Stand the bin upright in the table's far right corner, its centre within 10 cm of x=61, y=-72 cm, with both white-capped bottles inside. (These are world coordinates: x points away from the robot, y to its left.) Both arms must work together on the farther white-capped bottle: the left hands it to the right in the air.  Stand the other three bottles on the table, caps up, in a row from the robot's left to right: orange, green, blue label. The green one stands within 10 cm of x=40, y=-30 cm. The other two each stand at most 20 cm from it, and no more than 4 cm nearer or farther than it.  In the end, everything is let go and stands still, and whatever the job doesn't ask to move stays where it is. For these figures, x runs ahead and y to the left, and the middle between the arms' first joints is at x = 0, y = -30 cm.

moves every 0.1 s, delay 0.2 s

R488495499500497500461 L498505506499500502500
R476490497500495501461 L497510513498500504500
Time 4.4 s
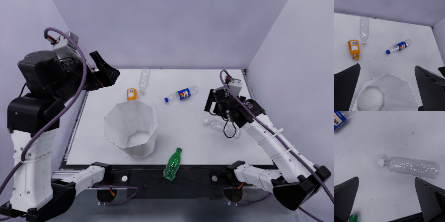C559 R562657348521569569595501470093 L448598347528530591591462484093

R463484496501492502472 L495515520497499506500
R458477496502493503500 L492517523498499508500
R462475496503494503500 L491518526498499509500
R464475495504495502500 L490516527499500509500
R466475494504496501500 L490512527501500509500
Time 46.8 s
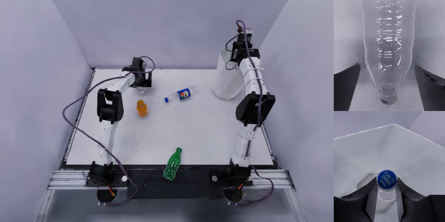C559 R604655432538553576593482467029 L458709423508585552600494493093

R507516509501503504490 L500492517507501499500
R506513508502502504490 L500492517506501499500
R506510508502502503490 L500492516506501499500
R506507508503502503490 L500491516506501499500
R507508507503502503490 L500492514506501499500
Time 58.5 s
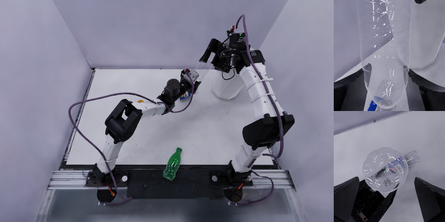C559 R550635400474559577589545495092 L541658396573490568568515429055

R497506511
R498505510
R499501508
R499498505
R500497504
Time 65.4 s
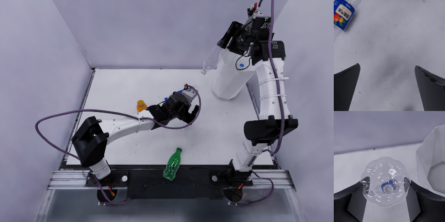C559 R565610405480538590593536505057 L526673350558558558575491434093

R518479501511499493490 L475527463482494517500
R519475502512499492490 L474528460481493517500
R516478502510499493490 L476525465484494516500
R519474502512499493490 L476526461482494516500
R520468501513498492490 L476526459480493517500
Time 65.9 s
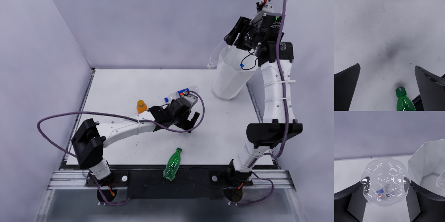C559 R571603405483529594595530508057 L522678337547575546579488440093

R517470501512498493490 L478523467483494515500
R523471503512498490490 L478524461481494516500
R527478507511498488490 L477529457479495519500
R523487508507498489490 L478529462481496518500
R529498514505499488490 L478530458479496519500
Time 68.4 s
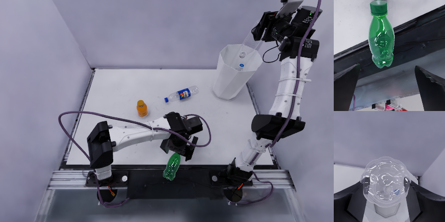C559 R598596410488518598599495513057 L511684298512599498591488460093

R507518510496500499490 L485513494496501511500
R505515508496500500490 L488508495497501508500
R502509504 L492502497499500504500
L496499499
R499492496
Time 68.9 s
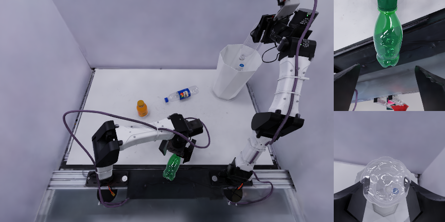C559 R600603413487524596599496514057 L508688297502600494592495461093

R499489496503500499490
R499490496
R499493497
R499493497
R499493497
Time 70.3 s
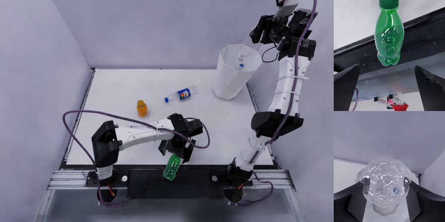C559 R598602413484523596598494518057 L508688297503600494592495461093

R489574531484492503490 L500510498
R489573528484492503490 L502512498
R486573527484492503490 L504517498500501499500
R482574525483491503490 L507521498
R480572522483491503490 L507523498
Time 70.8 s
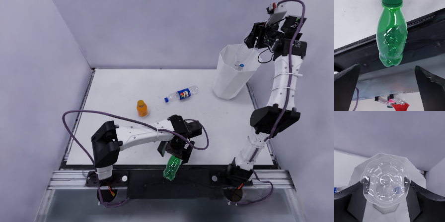C559 R598616419479531592597497524057 L506690296501600493592497460093

R480575521483491503490 L508523499
R481573519484491503490 L509524500
R482565516486491503490 L508524500
R484568516486491502490 L507526500500501500500
R485570516486491502490 L506526500
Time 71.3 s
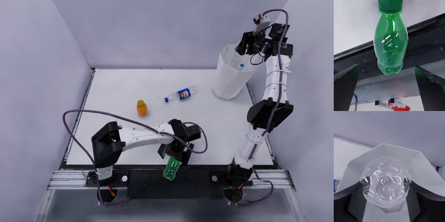C559 R594632425471541586595501531057 L506696295502600494591495460093

R486567515487492502490 L506525500
R487559513489492501490 L504525500
R488549510491493501490 L504522500
R488542508493493501490 L504521500
R488536506493494501490 L504517500
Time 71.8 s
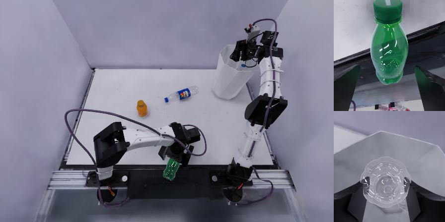C559 R594648429467549581593504536057 L507702294503600494591495459093

R488534506494495502490 L504517500
R489537507493495502490 L503516500
R489539506493495502490 L502517500
R490541507493495502490 L501517500
R491540507493496502490 L501517500
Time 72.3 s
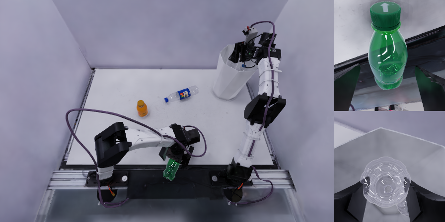C559 R593650430465549580592503539057 L507704294503600494591494459093

R491540507493496502490 L501517500
R491541507492496502490 L501516500
R491540506492496502490 L502514500
R491537505493497502490 L502513500
R491531503493497502490 L502512500
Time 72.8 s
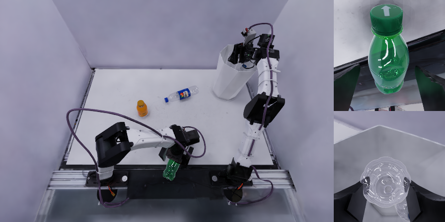C559 R594654432464550579592503540057 L507706294503600494591495459093

R490527502494497502490 L501511500
R490526501494497502490 L501511500
R490527501494497502490 L501510499
R491526501494497502490 L501506499
R492524501494498502490 L501502500
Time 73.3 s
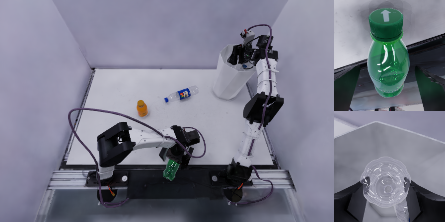C559 R593655432463550578591503541057 L507708294502600493591496459093

R494519500495499502490
R497509498497500501490
R500498497
R501494498
R501491498
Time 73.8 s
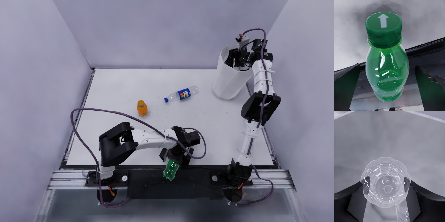C559 R591664432461555574590507543057 L508709294502600493591496458093

R501491499
R501491499
R501491499
R501491499
R501491499
R501491499
R501491499501500500523 L500499500500500500460
R501492499501500500523 L500499500500500500460
R501491499502500500521 L500499500500500500460
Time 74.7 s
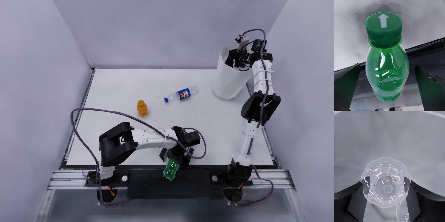C559 R591664432461555574590508543058 L508709294502600493591496459084

R500494500 L500499500500500500460
R500496500 L500499500500500500460
L500499500500500500460
R500503502 L500499500500500500460
R500506502 L500499500500500500460
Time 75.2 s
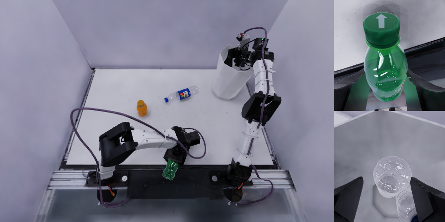C559 R591660432461553575590506543079 L508709294502600493591496459050

R502493498502499499500
R504479494504498498500
R503464489508496495500 L500492501501500499490
R503450484510495493500 L500486502502500498490
R504441480512495492500 L501479504502500497490
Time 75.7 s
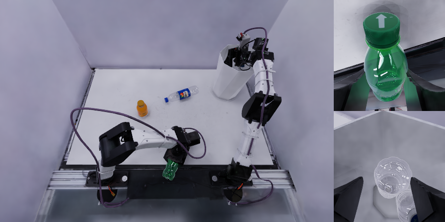C559 R590660431459553575589506544079 L508709294502600493591496459050

R505453482510496494500 L502479503502500497490
R501460481509495492500 L503474509505500494490
R496468480507493490500 L505472514508500492490
R491472478506492488500 L506469519511500489490
R480480476504490486500 L506470523513500488490
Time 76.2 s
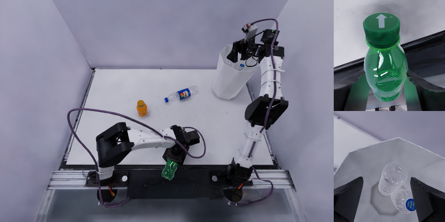C559 R589639425459544580587492549079 L507705294503600495591495458050

R470487474503488484500 L504475527514500488490
R467495477502488485500 L502484525513500490490
R462506480500488483500 L502489527513500490490
R465516484498489481500 L504490529514500489490
R473522488496492482500 L506489528514500489490
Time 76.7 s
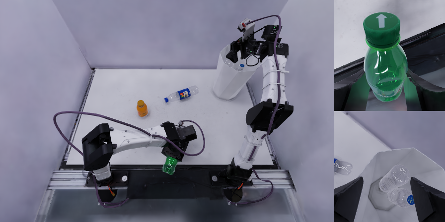C559 R579630417454544577576475560079 L507696300514599508591490459050

R473528490495492481500 L508487530515500488490
R473532490494492480500 L509485531517500487490
R479530490494493481500 L508487529515500488490
R477531491494492480500 L507486531516499487490
R476533491493492479500 L509484533517499486490
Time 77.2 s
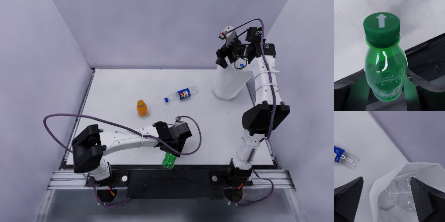C559 R565637413452555569561464571079 L507694306523595521590487458050

R482532493493494481500 L509485530516499488490
R480539494491493480500 L509483531517499487490
R480545496490493478500 L510481533518499486490
R486544499491495480500 L508483530517499488490
R482549500490493479500 L508480533518499487490
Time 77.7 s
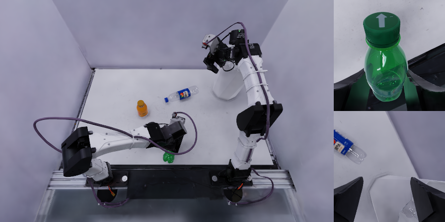C559 R554642408456565562545456578079 L507692313533588533589483458050

R480552499489492477500 L510478535520499486490
R487546500491494480500 L508481530517499488490
R484547498491492478500 L507479532519499487490
R484549495490490477500 L509477534521499486490
R482552494490488474500 L507477537523499485490
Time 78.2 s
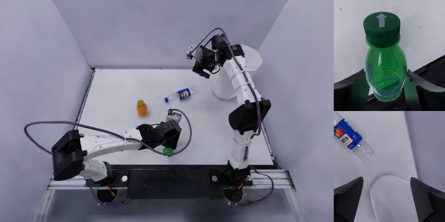C559 R543652407463576553527454584079 L506689320540579546588481456050

R478557493489486472500 L507474540525498484490
R478559491489485471500 L509472540526498484490
R479557490490485471500 L510470540527498484490
R490544493493489477500 L511471533522498486490
R490543492494490479500 L511471531521498487490
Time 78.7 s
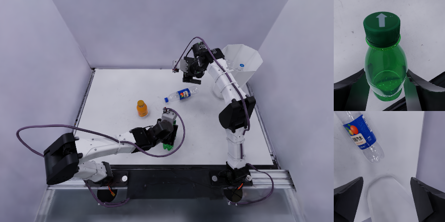C559 R532666403475587542500456590079 L505688328547564560586480453050

R490542491494490480500 L510471529520497487490
R489546490494490480500 L508473527520497488490
R487548490493490481500 L506476524518497489490
R488548490493491482500 L505477522516497490490
R492544493494493484500 L505478520514497491490
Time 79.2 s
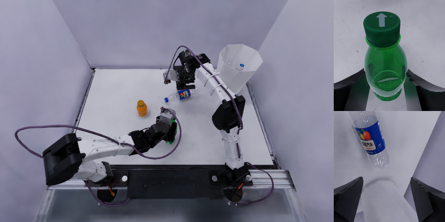C559 R526672400483591539483459589079 L507686334551551569585481451050

R497540494495495486500 L505480518512497493490
R499537495495496487500 L504483516511497494490
R500534496496497488500 L503486515510497495490
R499531497496497489500 L502488513509497495490
R500533496496497489500 L502489512508498495490
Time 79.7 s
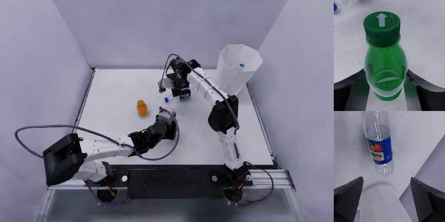C559 R520679397488593535471463588079 L507682337553541575585481451050

R500532496495496489500 L502489512508498495490
R501533496495497489500 L503489512508498496490
R502529497496497490500 L503489511507498496490
R503528497496498491500 L502489511506498496490
R504527497495499491500 L502489510506498496490
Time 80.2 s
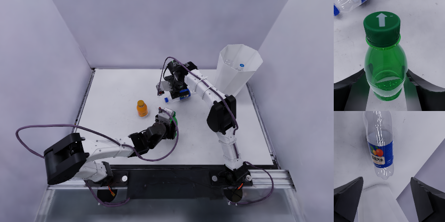C559 R518681396490593535468463587079 L507682338553538576585481451050

R505524498496499492500 L502490509505499497490
R505522498496499492500 L501491508505499497490
R505522498496499492500 L501492506503499497490
R505521498496500493500 L502494504502499498490
R504517497496500494500 L502496502
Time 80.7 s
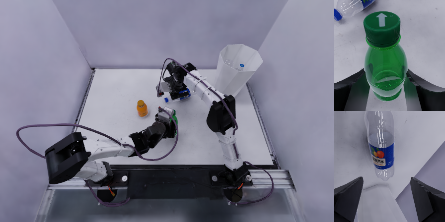C559 R519684396492593535466465587079 L508681340552534578585482451050

R503507497498500497500 L501499500
R502498498 L501499500
R501493500 L501498500
R500493500 L501498499
R500493500 L501498499
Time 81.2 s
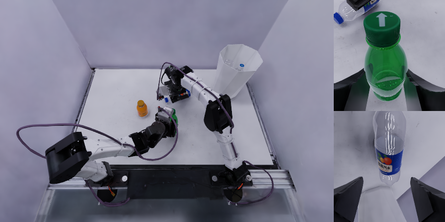C559 R520690395498595531464470588079 L508680341552533579585482451050

R500493500 L501498500
R500493500 L501498500
R500493500 L501498500
R500493500 L501498500
R500494500
R500494500 L501498500
R500494500 L501498500
R500496500 L501498500
hold
R500502500
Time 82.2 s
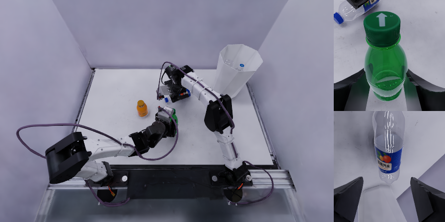C559 R520688395497595532464469588079 L508680341552533579585482451050

R500504500
R500503501
R500503501
R497513506499500499500
R495523512498500499500
R493535516
R493545518497500498500
R494551514495499497500
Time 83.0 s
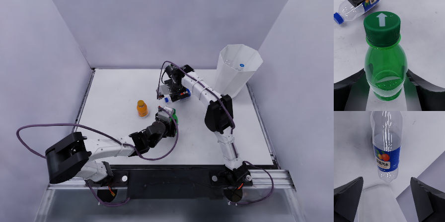C559 R518688397496594533464467587079 L508680341552533579585482451050

R495542512496499497500
R496532512
R497525511
R498524511
R499525510
